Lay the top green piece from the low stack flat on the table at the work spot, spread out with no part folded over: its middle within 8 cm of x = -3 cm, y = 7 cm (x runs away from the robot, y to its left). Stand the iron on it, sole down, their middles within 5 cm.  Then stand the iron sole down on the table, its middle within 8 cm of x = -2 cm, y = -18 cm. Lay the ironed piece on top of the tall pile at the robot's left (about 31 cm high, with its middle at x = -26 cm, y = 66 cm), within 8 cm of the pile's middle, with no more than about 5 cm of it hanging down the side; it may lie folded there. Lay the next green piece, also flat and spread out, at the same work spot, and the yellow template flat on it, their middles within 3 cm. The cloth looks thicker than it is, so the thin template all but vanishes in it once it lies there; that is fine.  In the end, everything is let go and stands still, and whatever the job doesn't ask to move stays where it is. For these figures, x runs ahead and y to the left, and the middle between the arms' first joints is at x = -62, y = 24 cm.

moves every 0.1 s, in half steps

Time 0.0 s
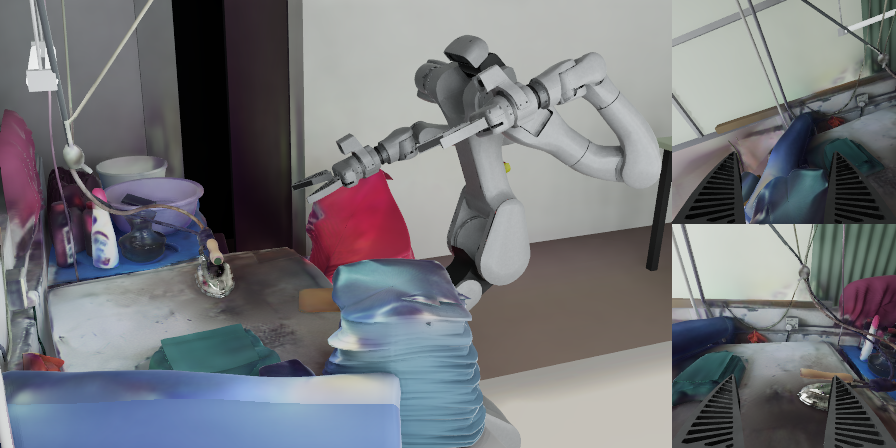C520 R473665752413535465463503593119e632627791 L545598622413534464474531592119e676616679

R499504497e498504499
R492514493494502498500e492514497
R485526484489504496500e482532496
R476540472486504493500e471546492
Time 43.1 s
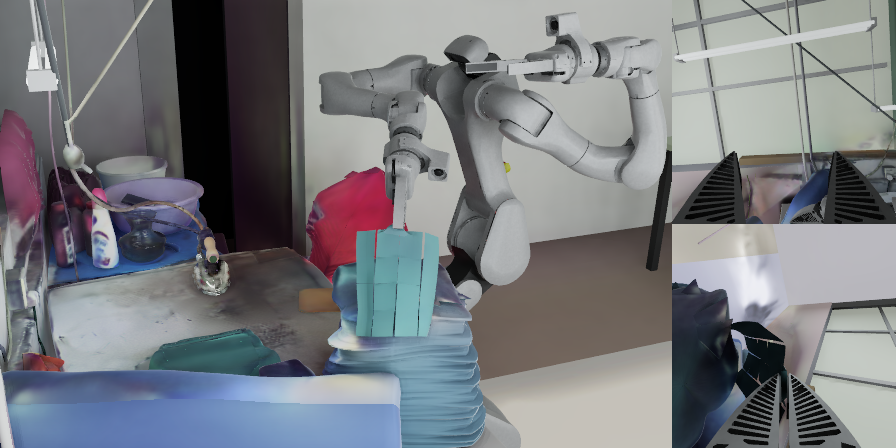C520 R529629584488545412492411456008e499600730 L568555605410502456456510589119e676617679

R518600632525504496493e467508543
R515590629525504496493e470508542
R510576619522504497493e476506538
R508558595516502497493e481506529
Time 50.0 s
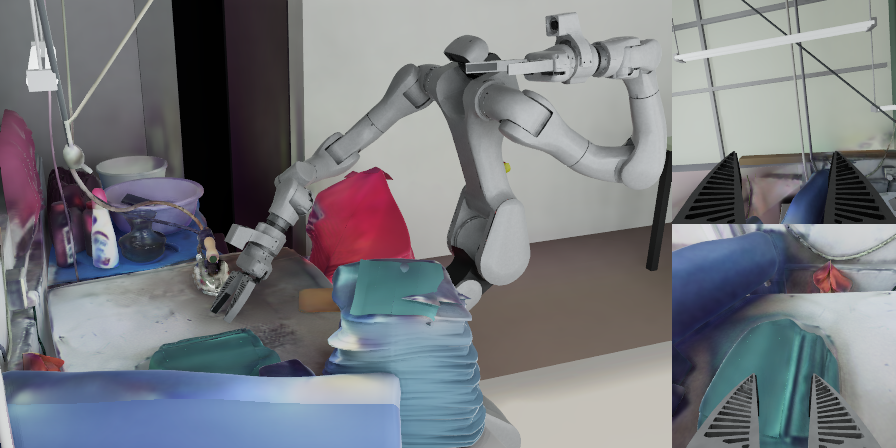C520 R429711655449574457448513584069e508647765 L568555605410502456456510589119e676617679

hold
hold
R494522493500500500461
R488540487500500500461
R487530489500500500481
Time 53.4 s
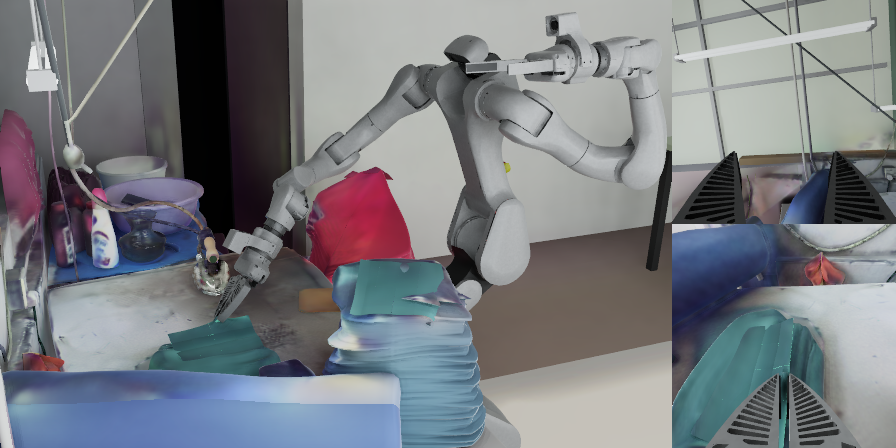C520 R427717665449575457448513584009e509649774 L568555605410502456456510589119e676617679

R496510581
R496516580
R497518578
R496520575
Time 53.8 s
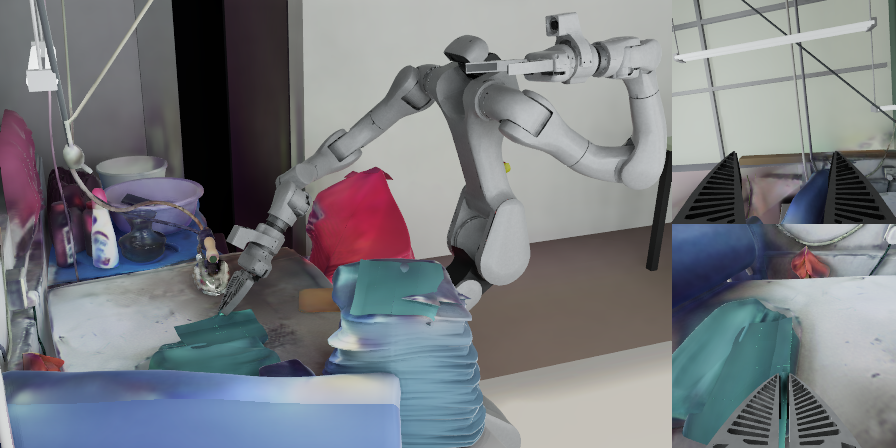C520 R427721680450575457447513584009e511650787 L568555605410502456456510589119e676617679

R494522574
R494524574
R492524574
R492526574
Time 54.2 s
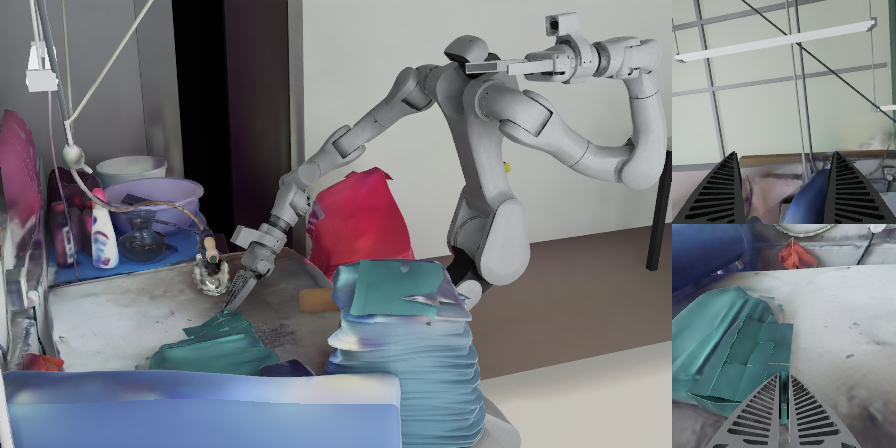C520 R428726693450575457448514584008e514649799 L568555605410502456456510589119e676617679

R492524574
R494524574
R495524577
R492522574
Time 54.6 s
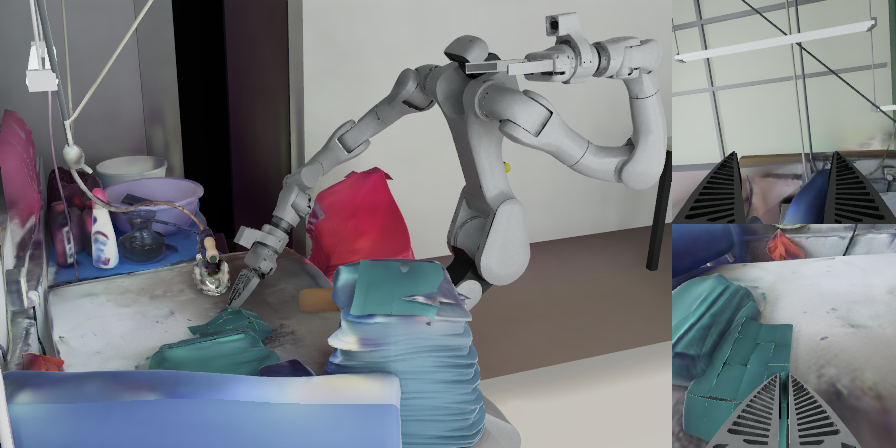C520 R428731705450575457448514584008e517647808 L568555605410502456456510589119e676617679

R492518576
R493516576
R494514570
R494508547
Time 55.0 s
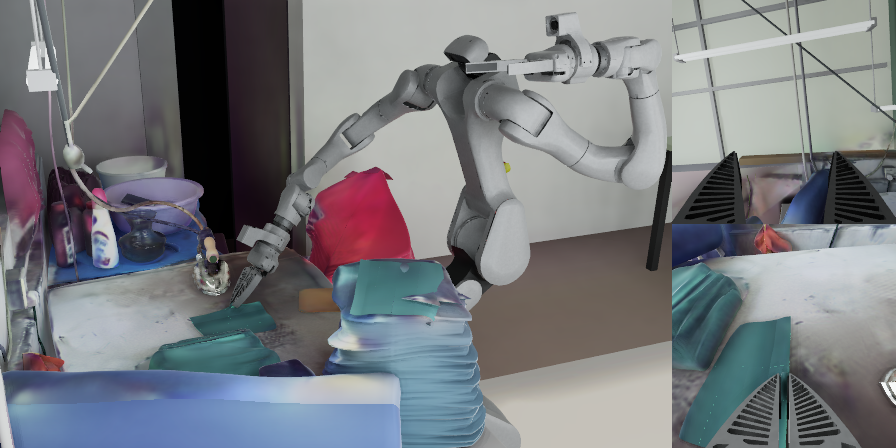C520 R428736720450575457448514584008e521644817 L568555605410502456456510589119e676617679

R493502538
R491500535
R491502535
R492500529
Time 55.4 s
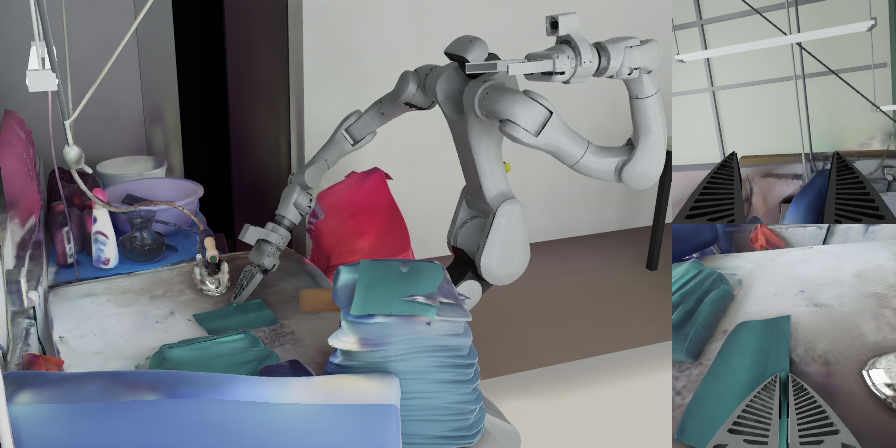C520 R428737726450575457448514584008e523642821 L568555605410502456456510589119e676617679

R493498525
R492498521
R492498516
R491496514
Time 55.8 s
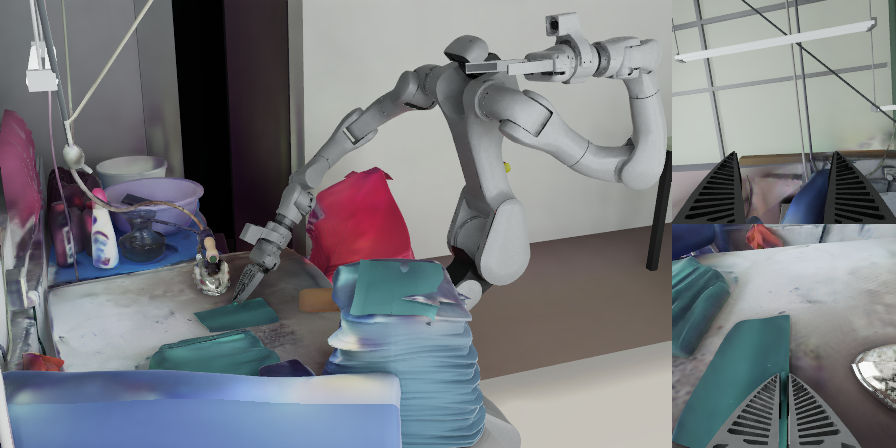C520 R428738730450575457448514584008e524641823 L568555605410502456456510589119e676617679

R491496514
R491496514
R491496514
R490496511
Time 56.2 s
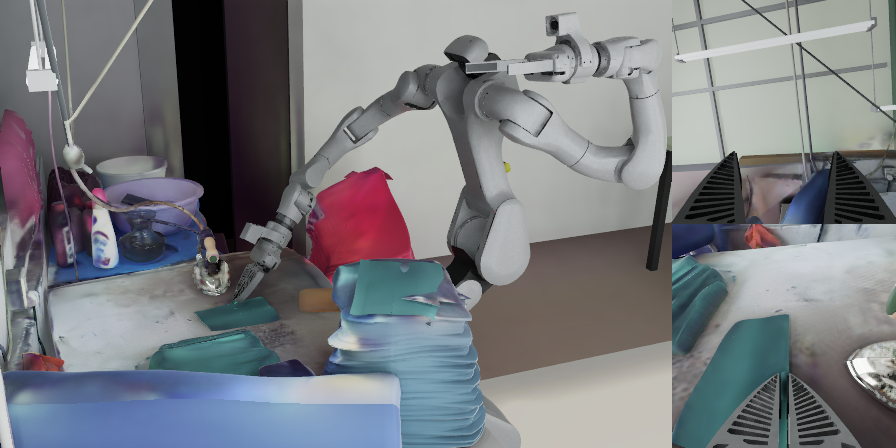C520 R428738731450575457448514584008e524640824 L568555605410502456456510589119e676617679

R491494507
R490494503
R491494501
R491494501
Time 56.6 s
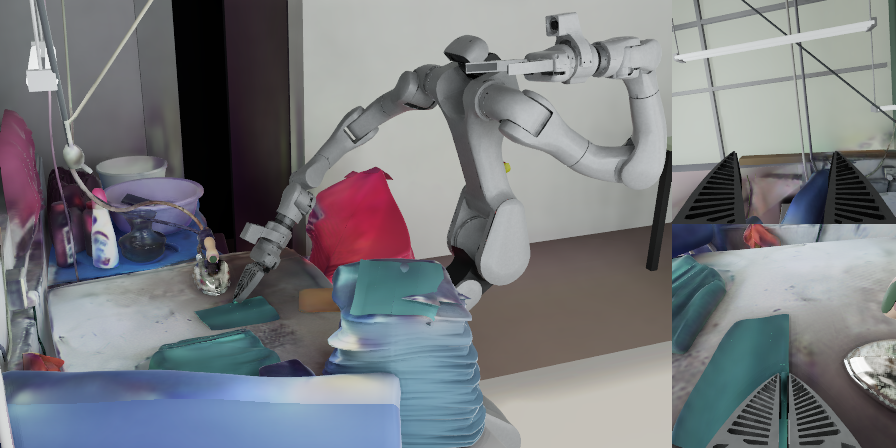C520 R428738732450575457448513584008e524640824 L568555605410502456456510589119e676617679

R491494501
R494494500
R496496501
hold
hold
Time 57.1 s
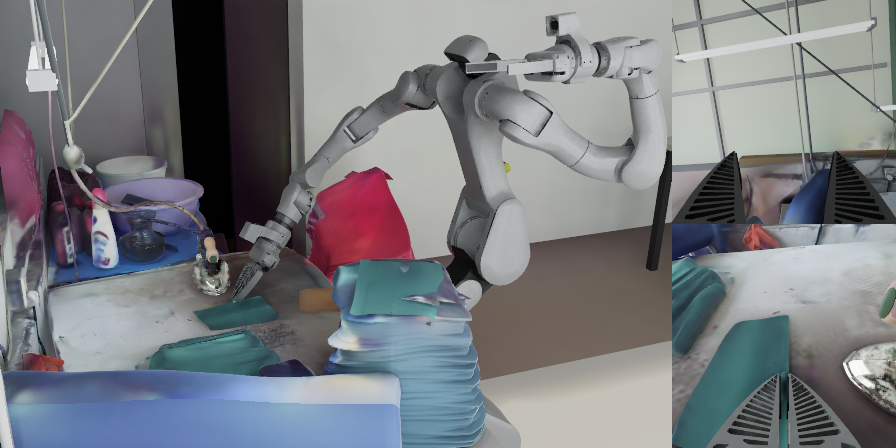C520 R427738732449575457448513584008e524640824 L568555605410502456456510589119e676617679

R498496499500500500540
R500494500500500500540
R506474502507498494538
R511458504512496490515
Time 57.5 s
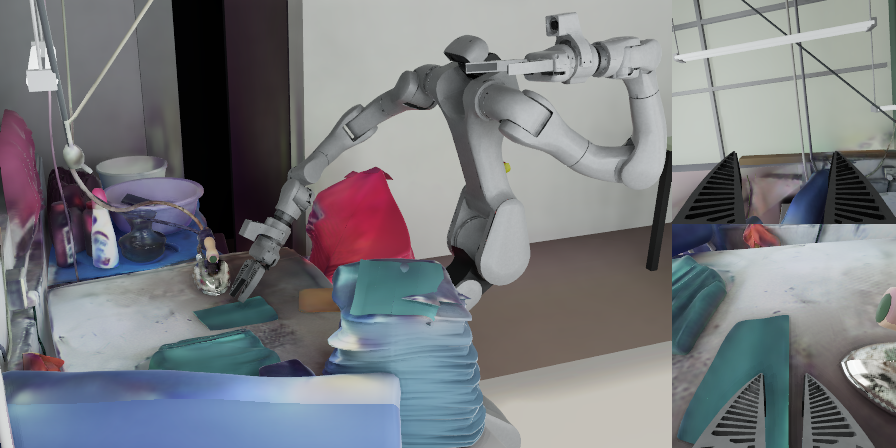C520 R428735733452577459448512584052e523639824 L568555605410502456456510589119e676617679

R533464502516494487506
R559482500518494485500
R552492498514494490500
R553496496512494490500
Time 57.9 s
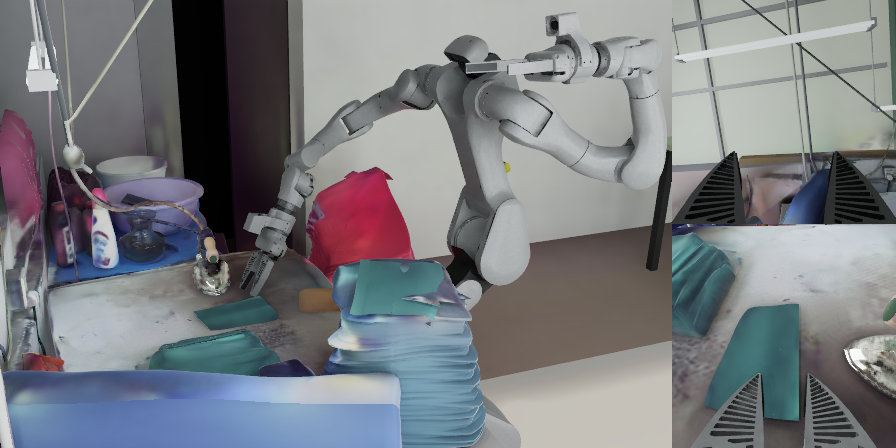C520 R438731733460585466446508584055e519636824 L568555605410502456456510589119e676617679

R566502499516496487500
R563502495513496488500
R564504494512494490500
R563506497512494490500
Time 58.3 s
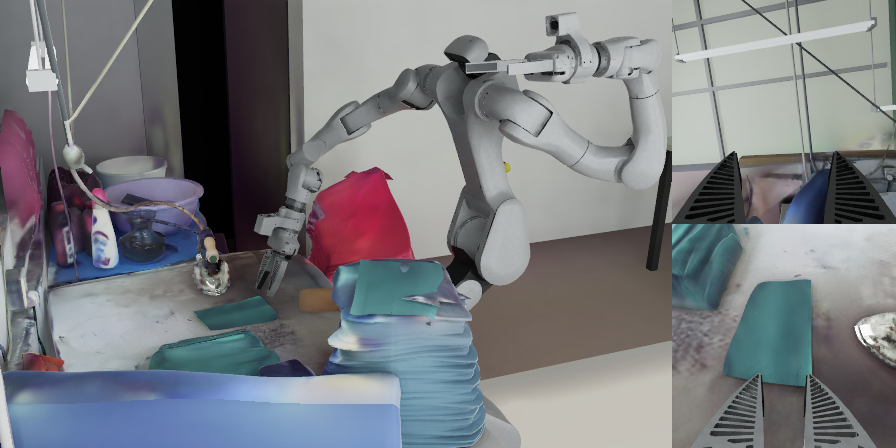C520 R450732733467591474445504583055e517636822 L568555605410502456456510589119e676617679

R557506495512494490500
R542504496510496491500
R532508493507498494500
R525514496504498495500
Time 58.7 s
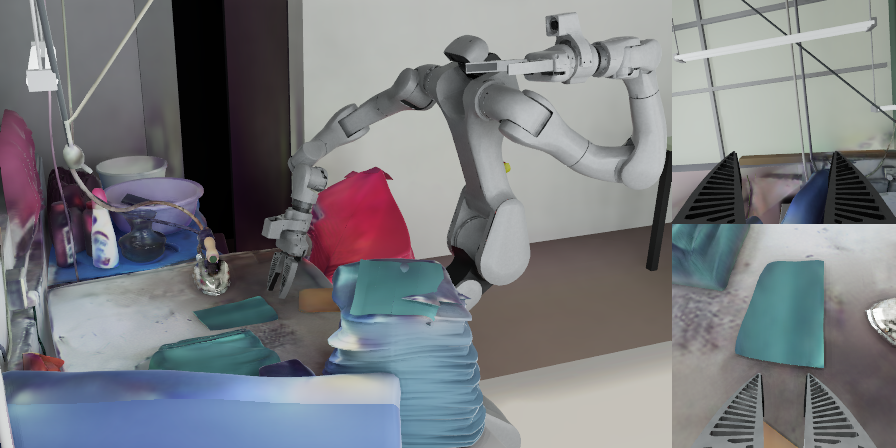C520 R457733733472594479443501582055e516638819 L568555605410502456456510589119e676617679

R522516497
R520514499503498497500
R520514499
R517512500503498497500
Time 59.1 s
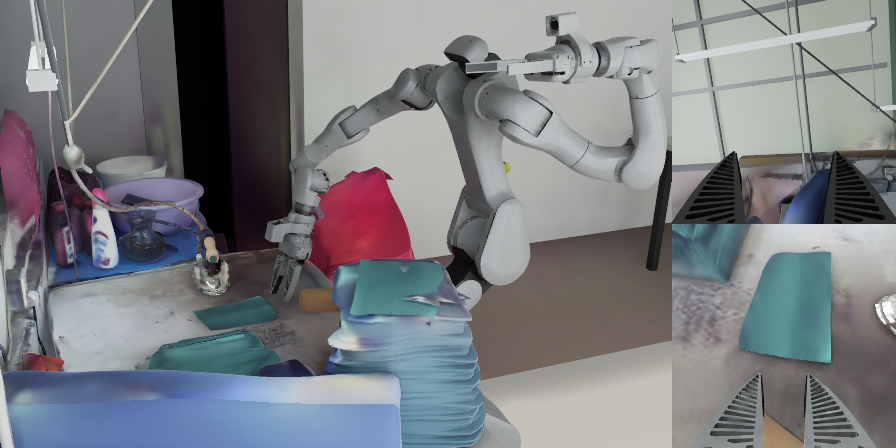C520 R459735733474594480443501582055e516639818 L568555605410502456456510589119e676617679

R515512501e492494499
R513508500e491490501
R496500499
R501506498
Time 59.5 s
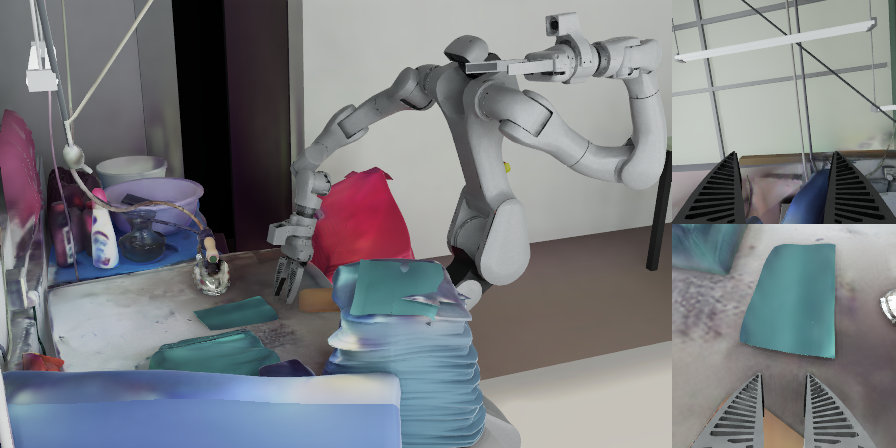C520 R461737733474595481442501582055e516638818 L568555605410502456456510589119e676617679

R503508499
R503506499
R505504498
R504502499
R504502499
R504502499
R504502499
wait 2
R503504499
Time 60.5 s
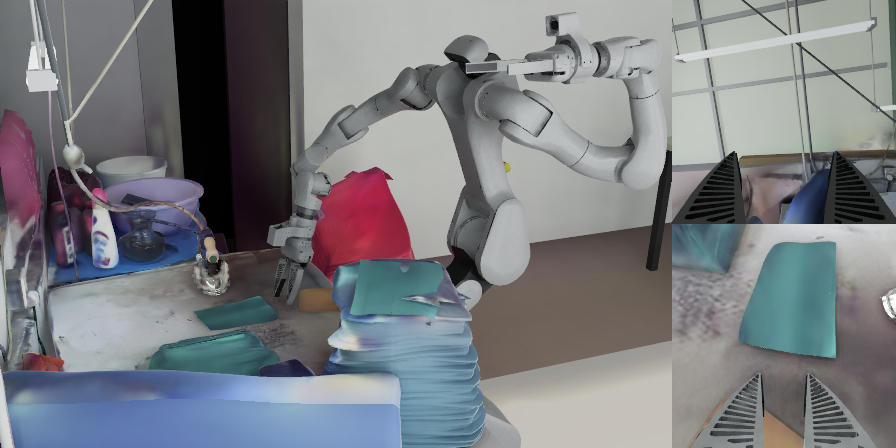C520 R461738733475595481442501582055e516639818 L568555605410502456456510589119e676617679

R504508499
R506510502
R508510503
R511506504
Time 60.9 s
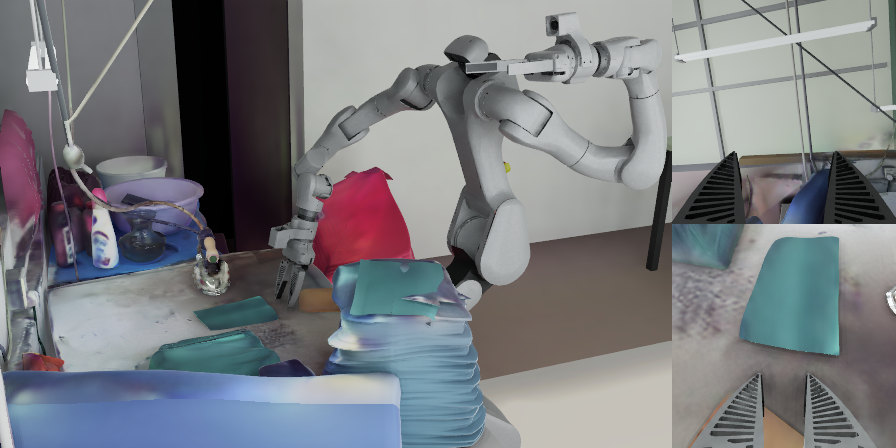C520 R462739733475595481442501582055e517639818 L568555605410502456456510589119e676617679

R513504505
R516504508
R518504509
R520502509e502488513
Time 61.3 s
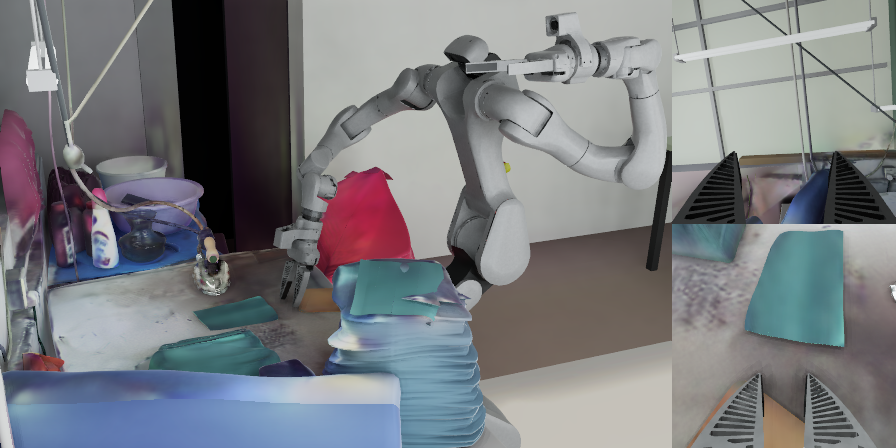C520 R466740733475595481442501582055e518639820 L568555605410502456456510589119e676617679

R522502510e501486515
R527500512
R500500500500500500500
R500500500
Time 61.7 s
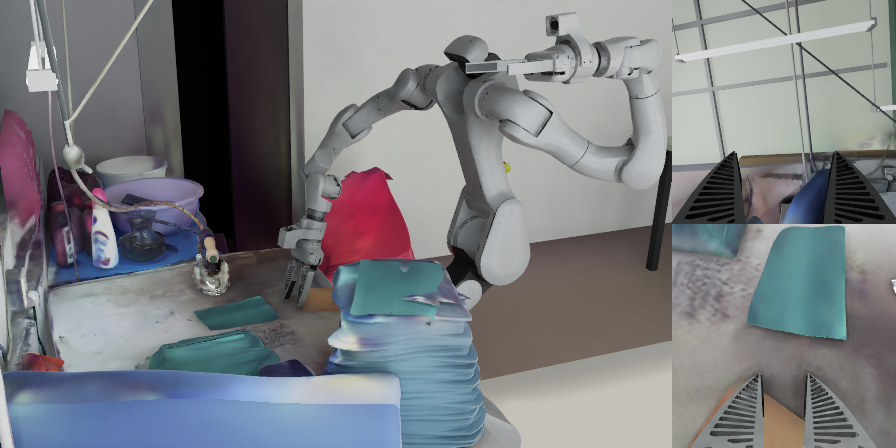C520 R468740734475595481442501582056e519638821 L568555605410502456456510589119e676617679

R500496500
R478500496
R482500498
R490496498
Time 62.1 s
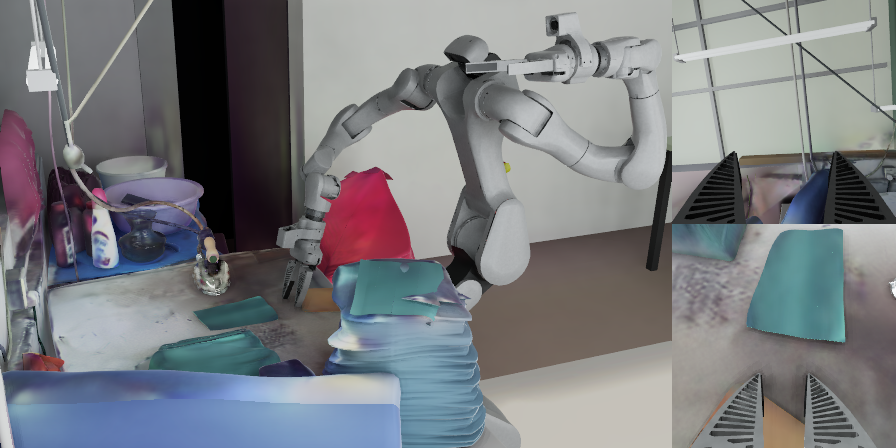C520 R467739734474595480443501582056e519638821 L568555605410502456456510589119e676617679

R496498499
hold
R497498501
R495498502
R497498501
R500498500e498500499
R506498500e500500500
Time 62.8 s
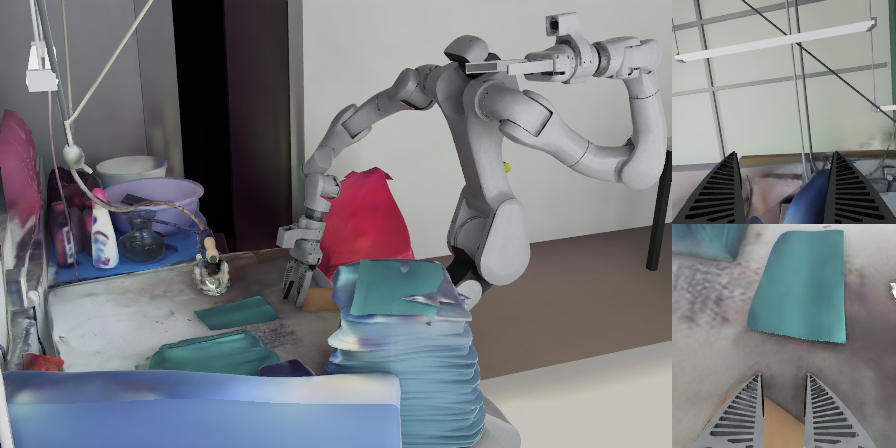C520 R467739733474595480442501582056e519638821 L568555605410502456456510589119e676617679

R509498499e500500500
R507500498e501502498
R506502500
R504502499
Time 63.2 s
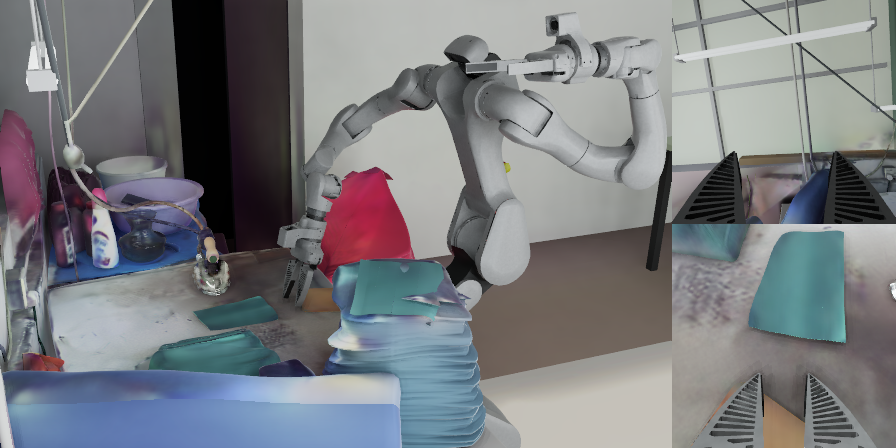C520 R467739733474594480442501582056e519638821 L568555605410502456456510589119e676617679

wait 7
R502502501
hold
hold
R500502500
R502502501
hold
R502502501
R501502503
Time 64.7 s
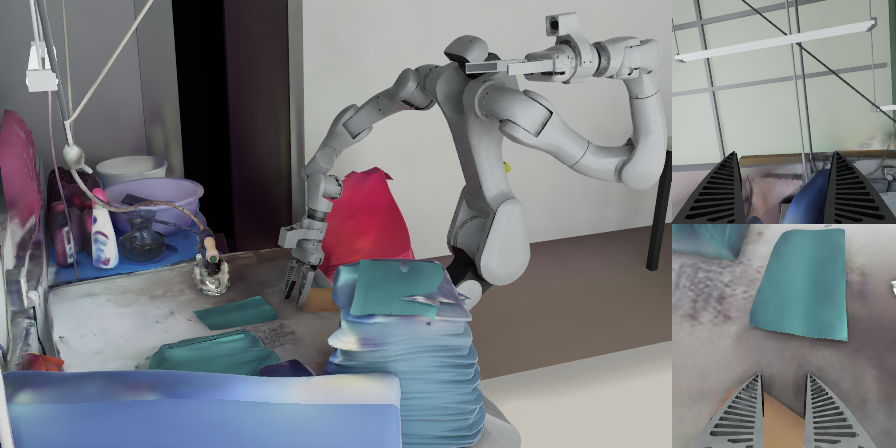C520 R468739733474595480442501582056e519638822 L568555605410502456456510589119e676617679

R511502506e493488506
R519502507e497486509
R520498509501500498500
R522500510
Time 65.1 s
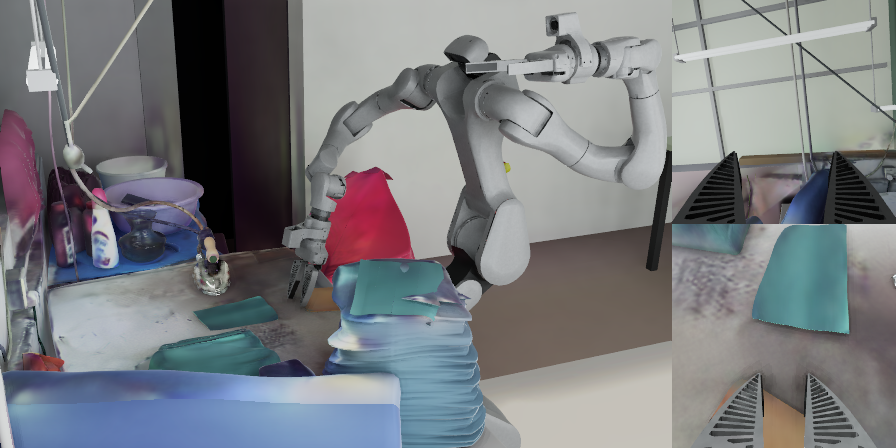C520 R471739734474595480442501582056e519636824 L568555605410502456456510589119e676617679

R522500510
R526502511
R524504511503500499500
R519504511
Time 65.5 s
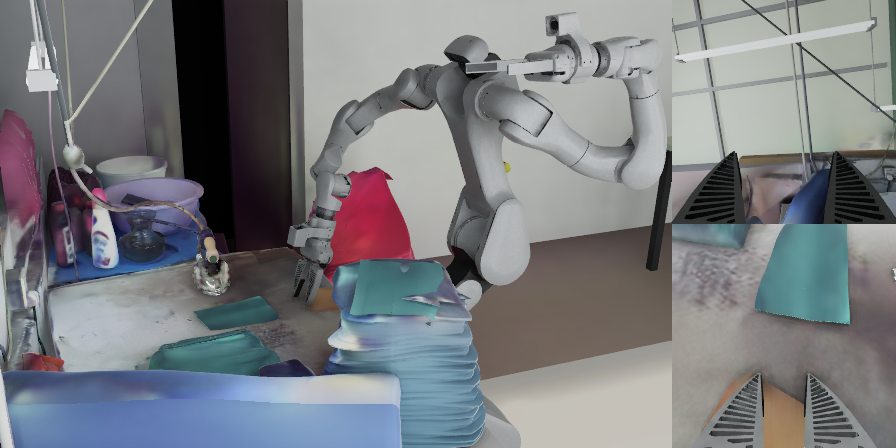C520 R474739736474595481442501582056e521635825 L568555605410502456456510589119e676617679

R514504507
R512504507
R509494505501502498500
R507484505
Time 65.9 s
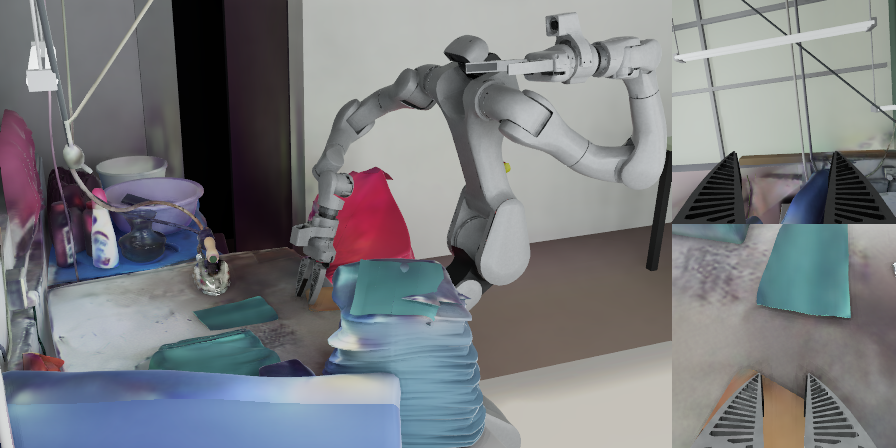C520 R477739736475595481443501582056e521635826 L568555605410502456456510589119e676617679

R503458503492516499500
R499438502483528500500
R516424510482532502500
R527412514483534500500
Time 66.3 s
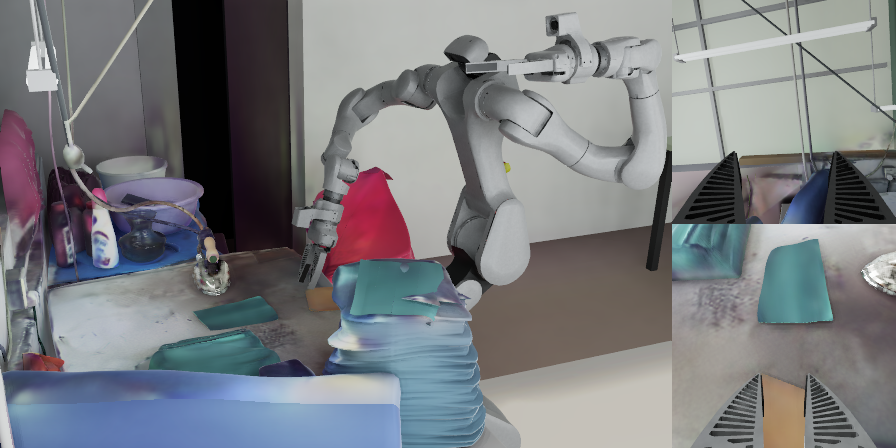C520 R479724736470592475459511590056e525627834 L568555605410502456456510589119e676617679

R520448514490520498500
R506486513497506501500
R502500505
hold
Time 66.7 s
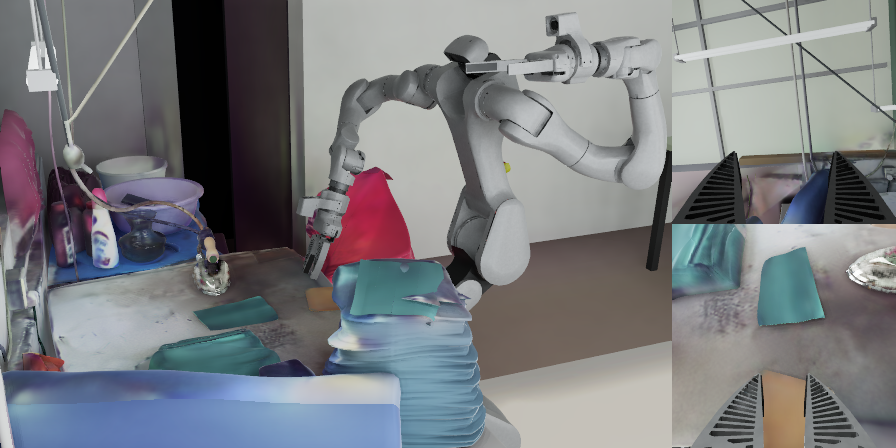C520 R480720737469591474464514592056e527621838 L568555605410502456456510589119e676617679

hold
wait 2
R505504493499502497500e499506497
R521510478492504493500e503514497
R542520456483508487500e511522498
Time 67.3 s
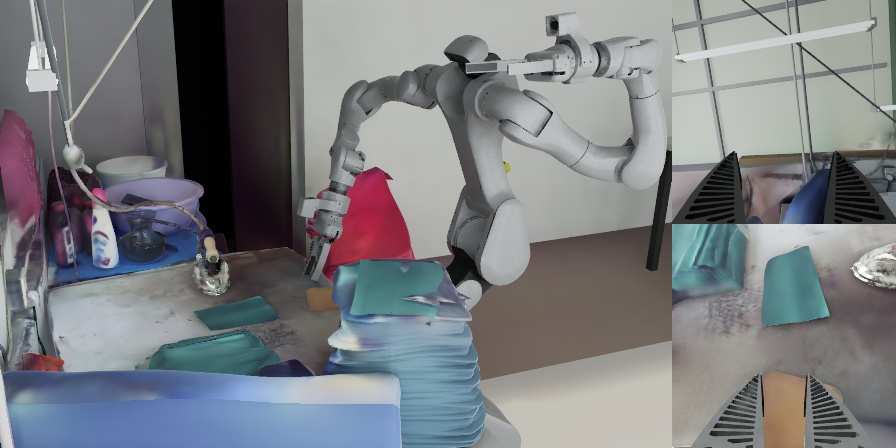C520 R481720735470591472465517592056e527622838 L568555605410502456456510589119e676617679

R568532437476514483500e522530497
R582534421470520478500e531538496
R588528411462524476500e541542498
R588524411458530474500e553544500
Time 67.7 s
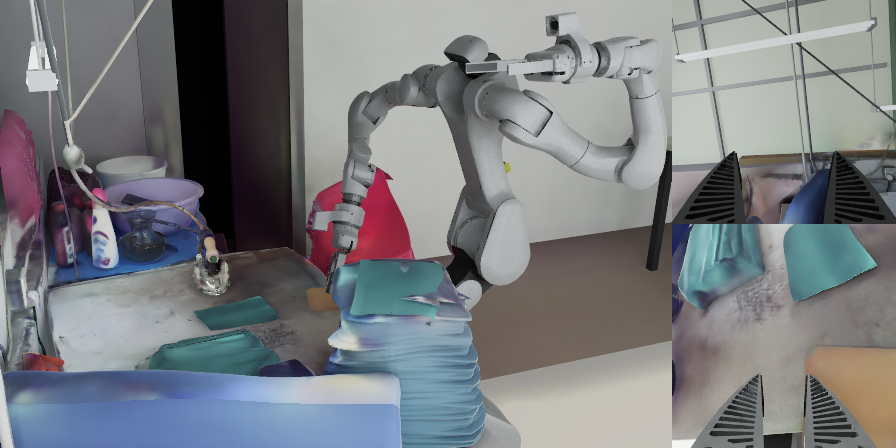C520 R497726717478585453484545588056e534630837 L568555605410502456456510589119e676617679

R583518418458536474500e564546500
R575512429458542474500e575546500
R563508449460548475500e587540500
R548508475463554478500e597534502
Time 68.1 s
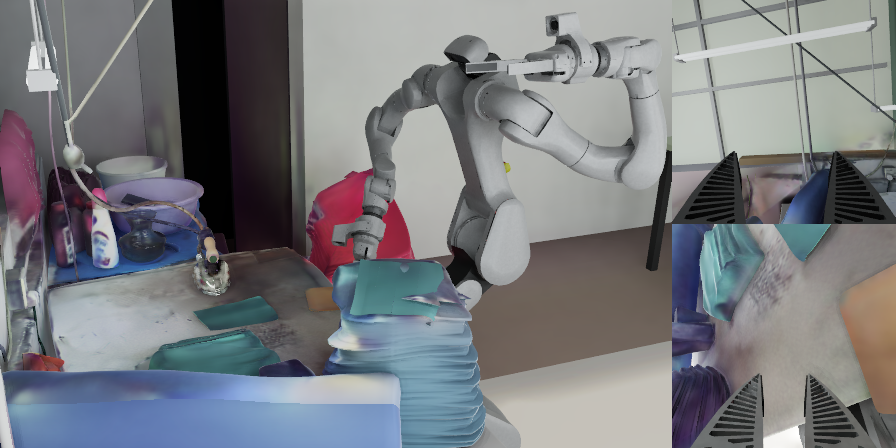C520 R509726703473572436518569570056e549638837 L568555605410502456456510589119e676617679

R535510504469558480500e604524502
R525514537476560485500e608514501
R520518567483562487500e610502502
R523522594491560490500e608492501
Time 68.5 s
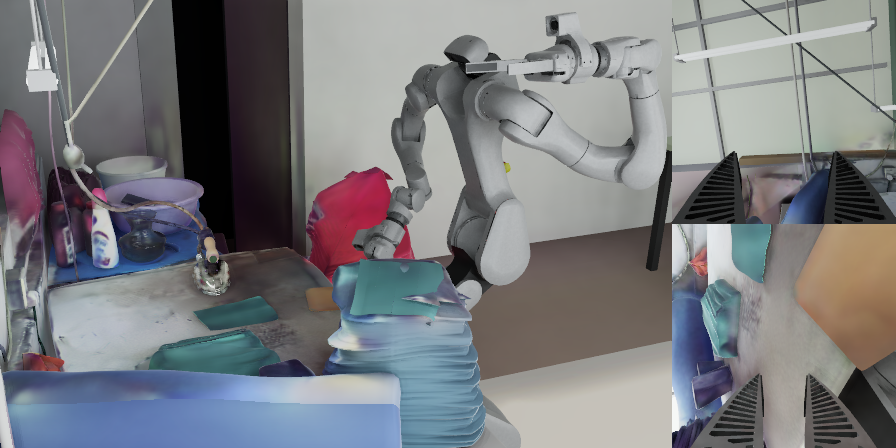C520 R512727709454564438545576546056e567640837 L568555605410502456456510589119e676617679

R526522614498556495500e603482499
R531520626505552498500e596476499
R536516628509546499500e586472497
R540510617509538499500e573470497
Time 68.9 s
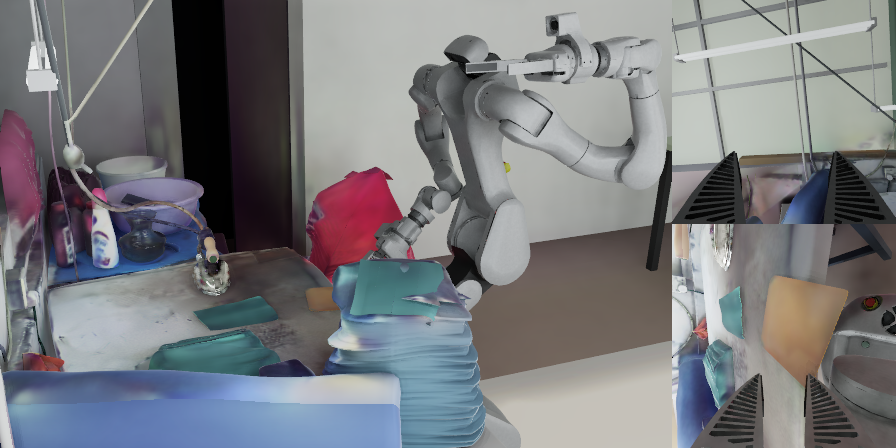C520 R516729735434564462559576525056e587636837 L568555605410502456456510589119e676617679

R539508602511530498500e558472498
R533506580511522498500e543478499
R521502548506512500500e526486499
R514502520e511492500
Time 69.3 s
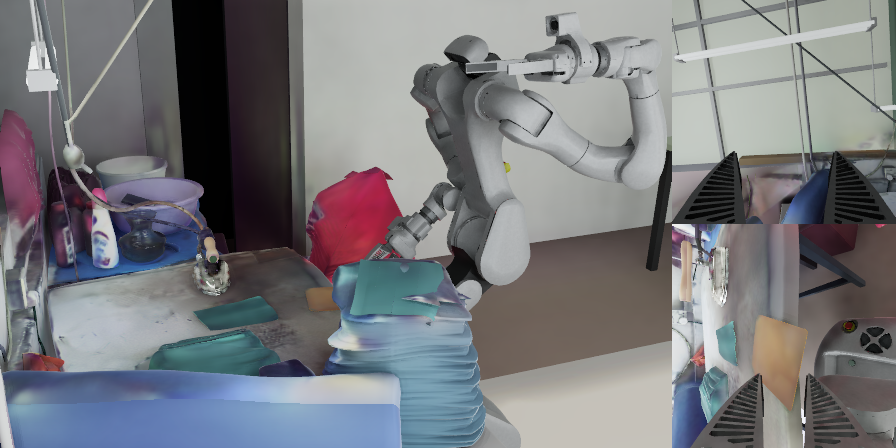C520 R520729748429566474562575522056e595632837 L568555605410502456456510589119e676617679

R508504507
R504504501
R502504501
R502504501
R502504501
hold
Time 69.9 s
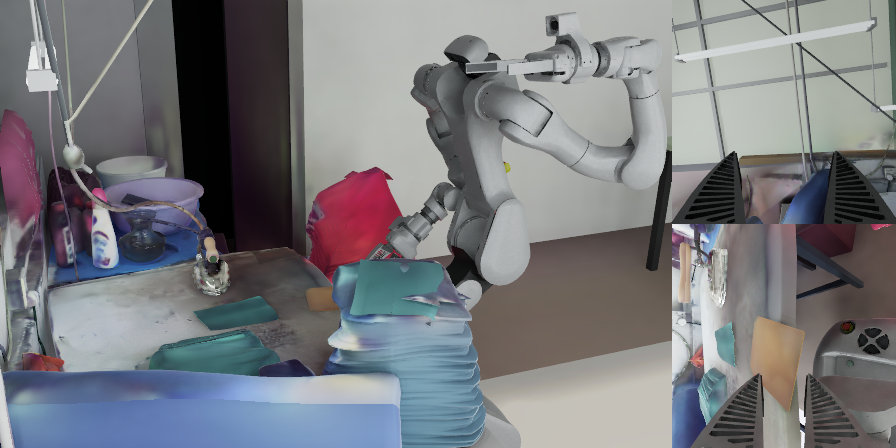C520 R521730749430566475563575522056e595632837 L568555605410502456456510589119e676617679

hold
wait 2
R483522494e495518490
R447562481e483548470
R430564475e479556465
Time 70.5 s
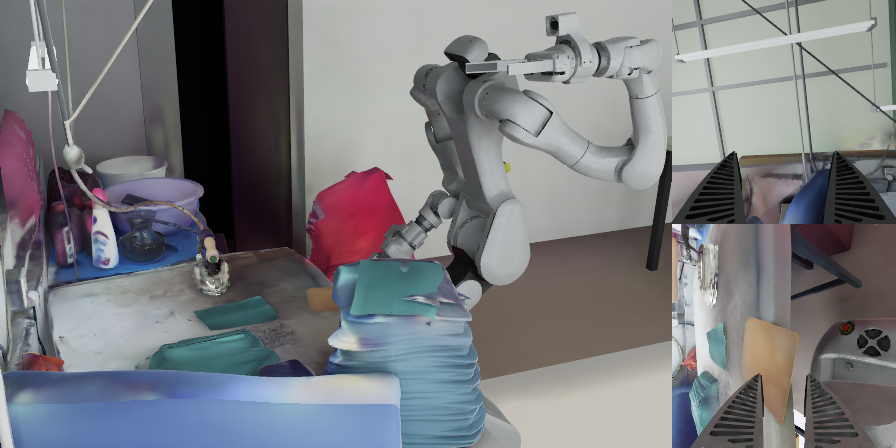C520 R516738747430567475563574522056e594636834 L568555605410502456456510589119e676617679

R456530482e487532478
R486506491
R498498495
R499498496
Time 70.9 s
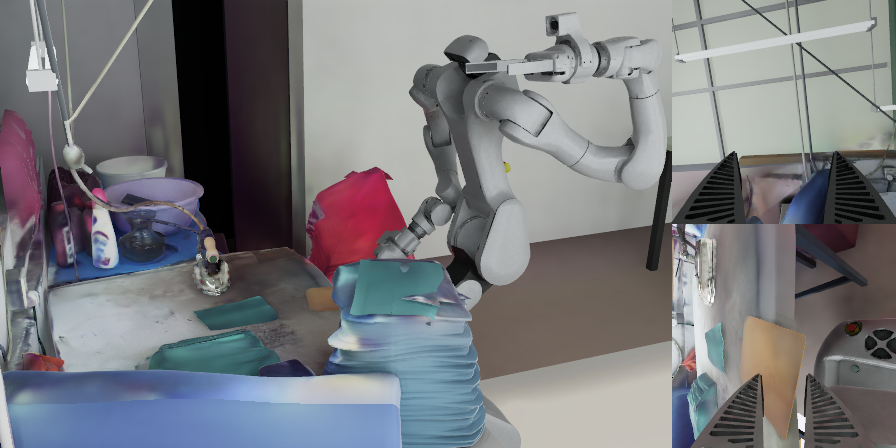C520 R512740746430567475563575522056e593640832 L568555605410502456456510589119e676617679

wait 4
R498500499500500500494
R498500499500500500494
R500500500500500500488
R500500500500500500488
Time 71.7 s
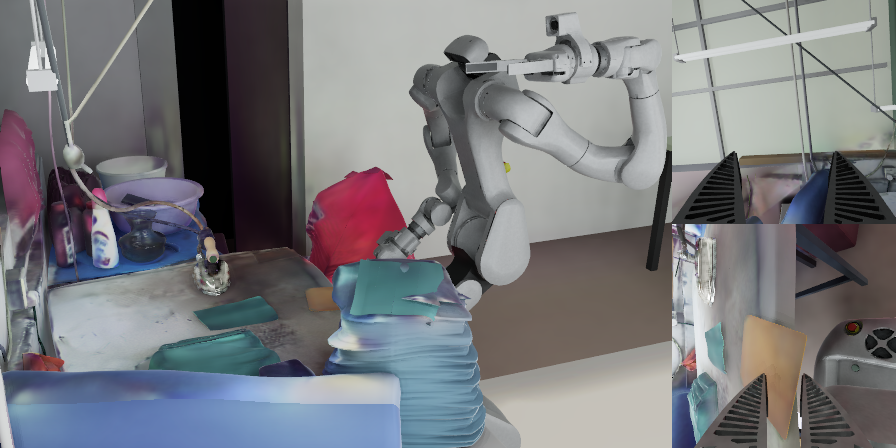C520 R512740746430566475563575522041e593640832 L568555605410502456456510589119e676617679

R500500500500502500488
R500500500500502500488
R499500502500500500488
R499500504500500500488
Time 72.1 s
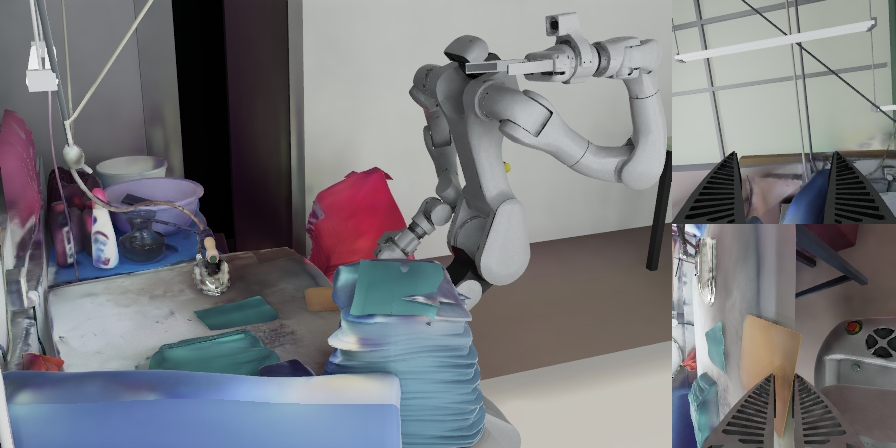C520 R512740745430566475563575521020e593640832 L568555605410502456456510589119e676617679

R499500502500500500488
R500500500500500500491
R500500500500500500493
R500500500500500500495
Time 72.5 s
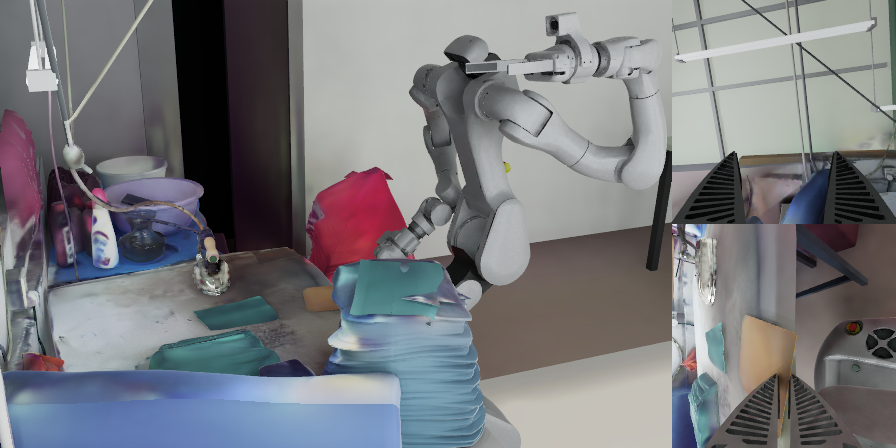C520 R512740745429566475563575521012e593640832 L568555605410502456456510589119e676617679

R502500501500500500495
R500466500497500508504
R500430500495500513500
R488416498494500517500
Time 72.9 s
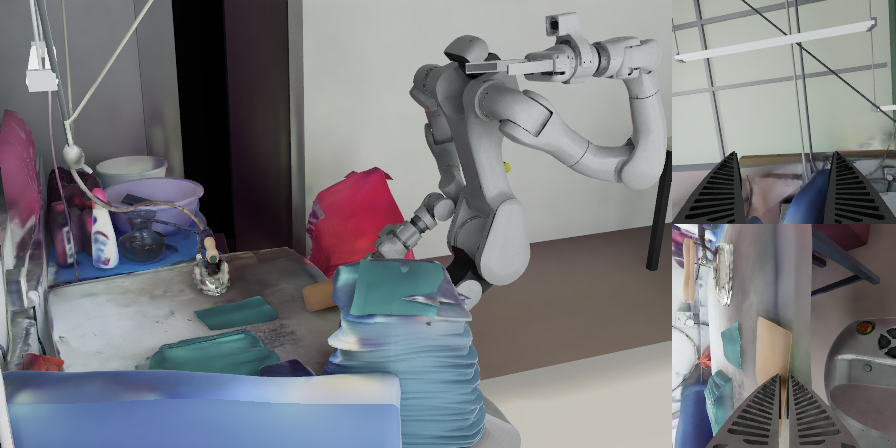C520 R511731745425561473558580519007e594637833 L568555605410502456456510589119e676617679

R475416493493500519504e526476505
R447420483492500523504e521494495
R436432472492500521504
R427450471495496515500
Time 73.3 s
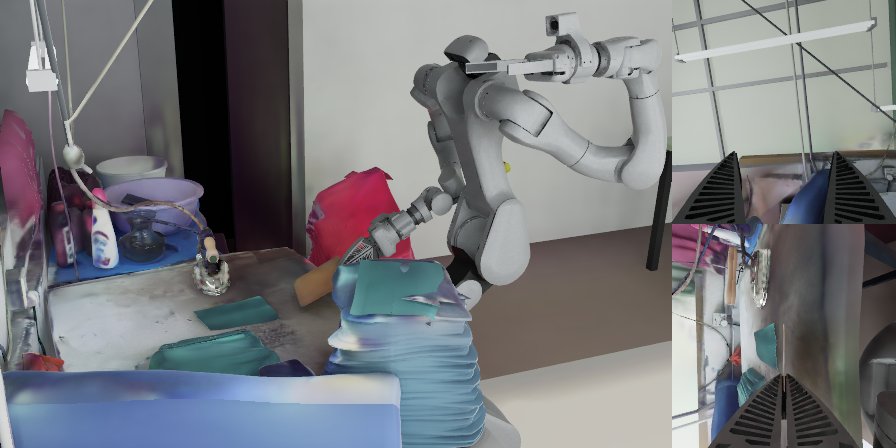C520 R500716741418548470546588516002e595636833 L568555605410502456456510589119e676617679

R425468473495492509504
R429478474498488506500
R456486482499490504500
R454494481499490502500e472506507
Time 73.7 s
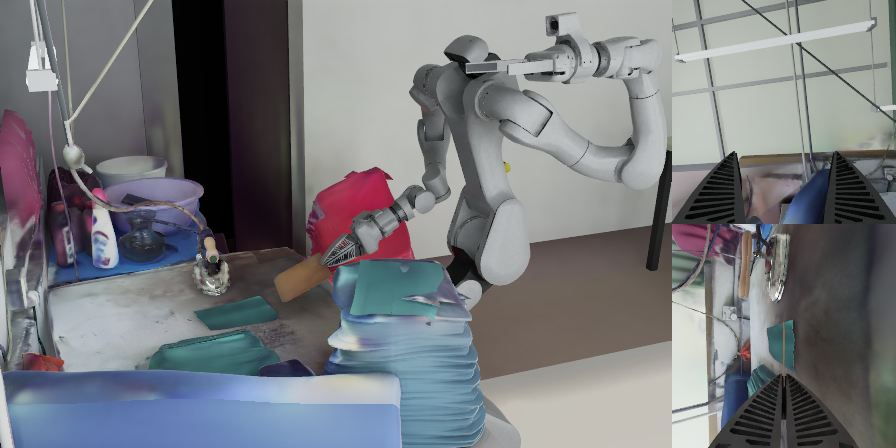C520 R489713738418545465542589516002e588638835 L568555605410502456456510589119e676617679

R440498478499488502500e459508506
R433500473499486502500
R455498484499490502500
R453496483501490503500
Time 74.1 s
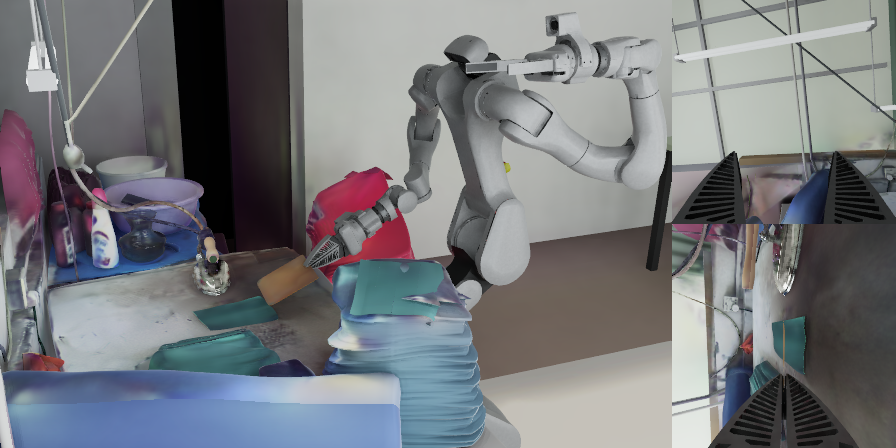C520 R477713734421545458540590519002e579640836 L568555605410502456456510589119e676617679

R440500478500486500500
R426498475499486502500
R453496483501490503500
R452498485501490503500
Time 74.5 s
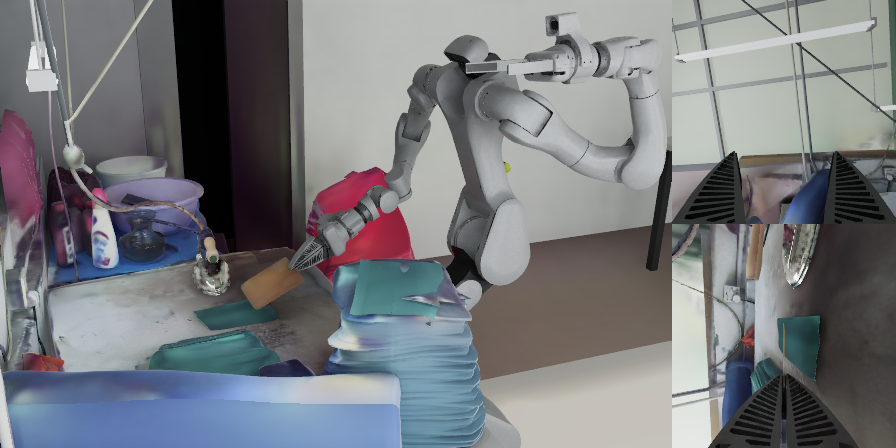C520 R467713730424544452538590522002e571641837 L568555605410502456456510589119e676617679

R439500480499488502500
R425496477499486502500
R449496483501490503500
R449496483501490503500
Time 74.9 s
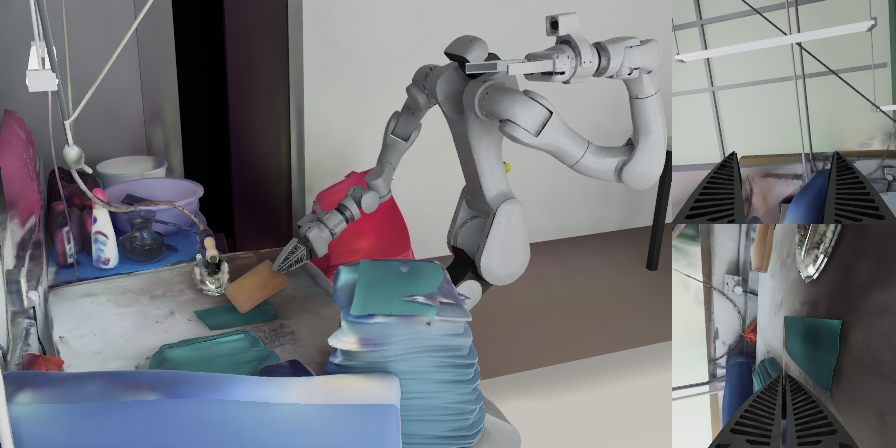C520 R456713727428544447536590525002e562642836 L568555605410502456456510589119e676617679

R440500478500488500500
R425496477499486502500
R448494485499490504500
R462518488501494504500
